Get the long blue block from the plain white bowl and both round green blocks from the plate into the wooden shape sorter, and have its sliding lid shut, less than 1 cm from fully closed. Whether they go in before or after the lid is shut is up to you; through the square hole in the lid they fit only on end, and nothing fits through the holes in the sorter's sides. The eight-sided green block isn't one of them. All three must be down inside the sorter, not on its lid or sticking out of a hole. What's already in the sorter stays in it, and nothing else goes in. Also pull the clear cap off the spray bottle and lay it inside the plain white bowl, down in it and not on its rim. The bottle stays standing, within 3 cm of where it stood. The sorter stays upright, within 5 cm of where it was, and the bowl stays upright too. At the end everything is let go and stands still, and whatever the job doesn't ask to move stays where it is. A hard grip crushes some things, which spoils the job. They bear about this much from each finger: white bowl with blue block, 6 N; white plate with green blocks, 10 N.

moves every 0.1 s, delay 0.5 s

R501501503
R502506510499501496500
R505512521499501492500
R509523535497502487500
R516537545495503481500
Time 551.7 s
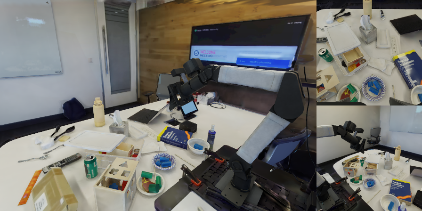C520 R520568427444562555571502570073

R523548552493502477500
R530553558492501475500
R538557562491500474500
R546563562489499474500
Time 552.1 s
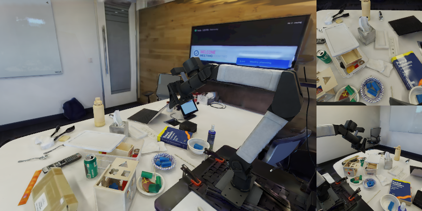C520 R520568432447564556573499569073

R554570559486498474500
R561575553484497475500
R566578546483495477500
R568578537482494479500
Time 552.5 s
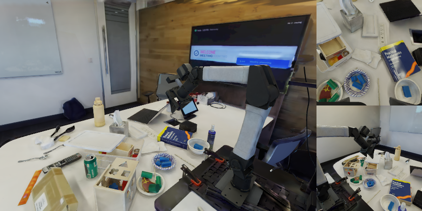C520 R528583450466579551574489566073

R568576528481494482500
R564572519482493485500
R558567511483493488500
R550558504484494491500
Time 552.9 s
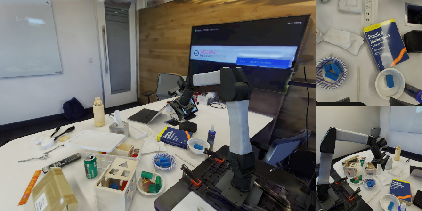C520 R543603468484590540573484567073

R539547500487494493500
R527534497490495495500
R515522496493496496500
R508515496495497497500
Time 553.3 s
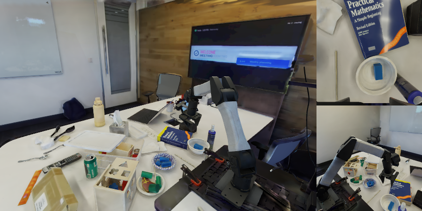C520 R564625478498598522569485571073

R505513495496498498500
R505514494496498498500
R505515493495499498500
R505514493495499498500
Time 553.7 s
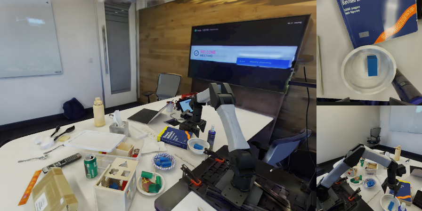C520 R575637479503599512565489575073

R505514493496499498500
R504510495497500498500
R503505496
R502503497
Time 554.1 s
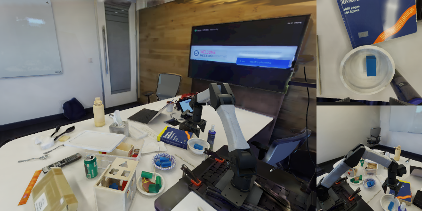C520 R575637480503599512564489576073

R502502497
R501502497
R501502497
R500502497
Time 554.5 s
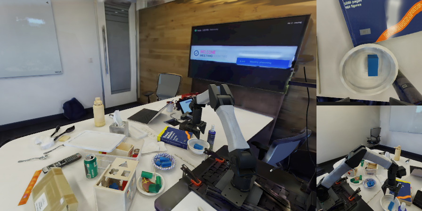C520 R576640479505599509563490577073

R500502497
R500502498
R500502499
hold
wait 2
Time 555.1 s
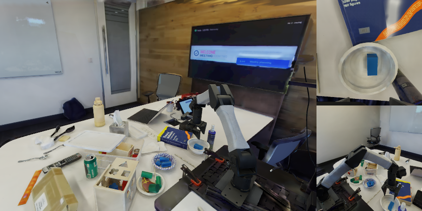C520 R577640478505599509563490577073

hold
R500512505501500502475
R501524511502500504475
R501536514503499506488
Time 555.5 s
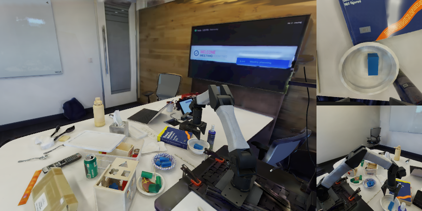C520 R577640478505600508563490577073

R499540514503498507509
R496535513503497508500
R494524508502496507500
R493519506502496506500
R493517506502497505500
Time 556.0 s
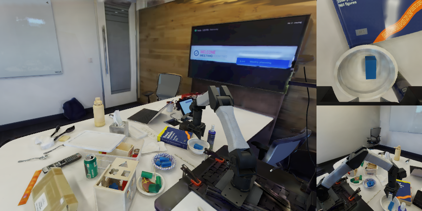C520 R578647481504599511565489576049

R494517506501497505500
R495517503500498504500
R496511505501498504500
R495506508503498504500
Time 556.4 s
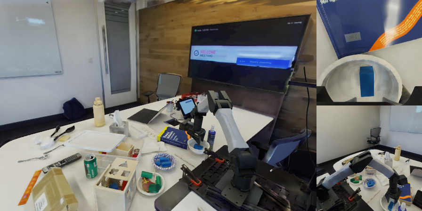C520 R579657484500599514564489576048

R495504508503498503500
R495506506502498503500
R495508503501498503500
R495509503501498503500
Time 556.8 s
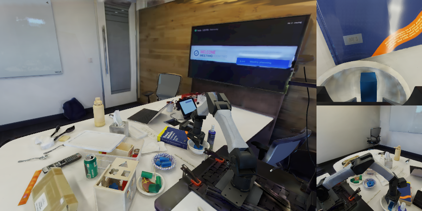C520 R579663483498599513564491576048

R495506503501498503500
R495503503501498503500
R495501503501498503500
R496500503
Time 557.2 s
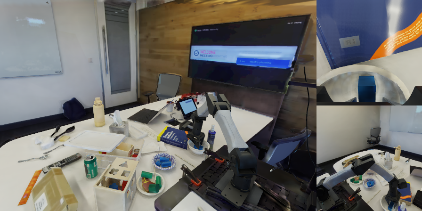C520 R578665485498599515564490576048

R496500503
R496500503
R496500502
R497500502
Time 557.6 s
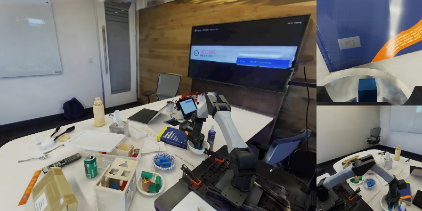C520 R578666485497599515564490576048

hold
hold
hold
hold
R500499500500501499495
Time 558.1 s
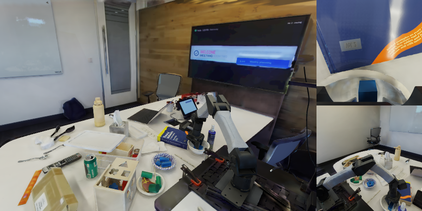C520 R578667485495599515563491577048

R500499500500501499495
R500499500500501499490
R500499500500501499490
R500499500500501499490
R500499501500500500490
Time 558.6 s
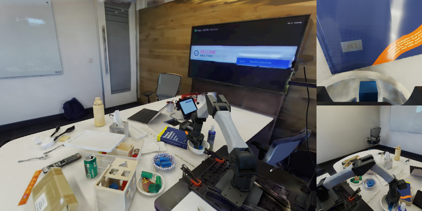C520 R577667485494599515563492577045

R500499501500500500495
R500499501500500500490
R500500501500500500495
R500500501500500500495
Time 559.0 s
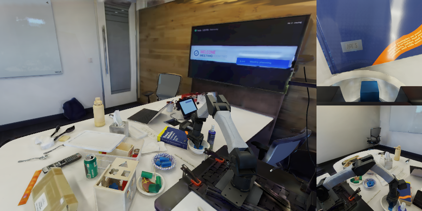C520 R577667485494599515563492577029

R499491505502500500495
R499482509504500500505
R499477509504500500500
R499471509504500500500
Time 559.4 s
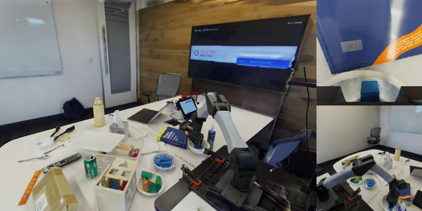C520 R577667485494599515563492577027

R499457506504500501500
R498443506504499501500
R489425504507497503500
R480415502509495504500
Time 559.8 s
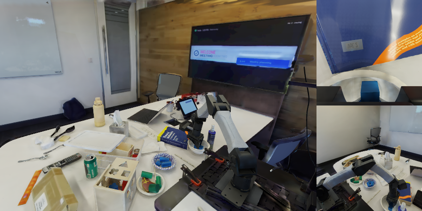C520 R577667485494599515563492578027

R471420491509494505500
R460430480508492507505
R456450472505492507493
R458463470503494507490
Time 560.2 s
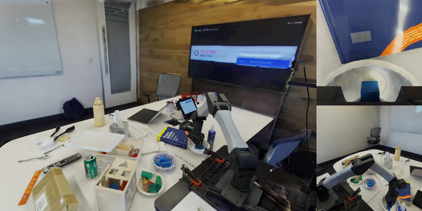C520 R578660481495599509563496578027

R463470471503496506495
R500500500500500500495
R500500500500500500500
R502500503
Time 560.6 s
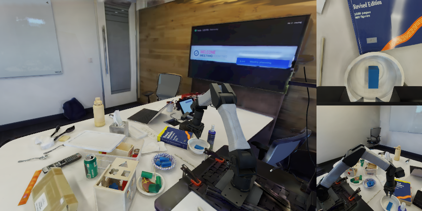C520 R571641477491599515559493581015

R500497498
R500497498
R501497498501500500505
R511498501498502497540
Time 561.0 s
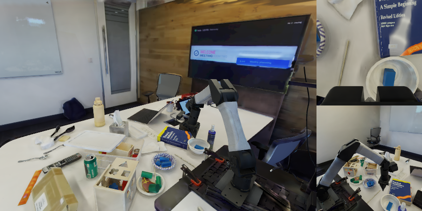C520 R563637470488599513555496584000

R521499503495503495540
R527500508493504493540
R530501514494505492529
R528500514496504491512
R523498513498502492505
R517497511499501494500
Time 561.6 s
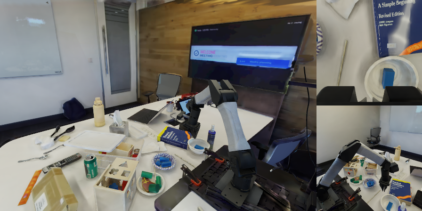C520 R564638469490599508555499583032

R515497510499501495500
R515498509499501495500
R515499508499501495500
R515499508499501495500
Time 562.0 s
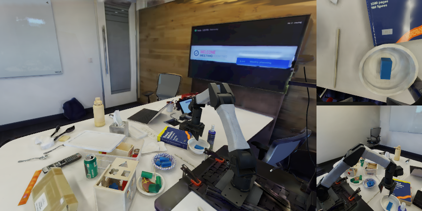C520 R572639471497600500560502580061

R514499508498501496500
R512499507499501496500
R509499507
R507498505
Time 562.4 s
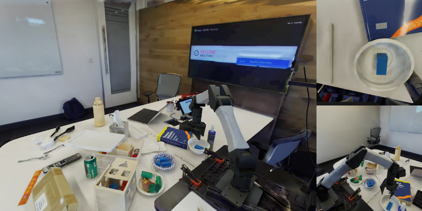C520 R575639473501600497561502579060

R506497505
R505498505
R505498504
R505499503
